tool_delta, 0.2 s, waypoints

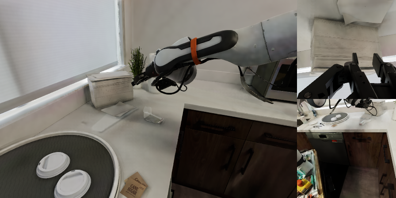R -58 258 730, -68 63 38, -55 -10 -83, 30. Camera 432, 2 43 90, 100 -4 0

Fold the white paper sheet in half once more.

done
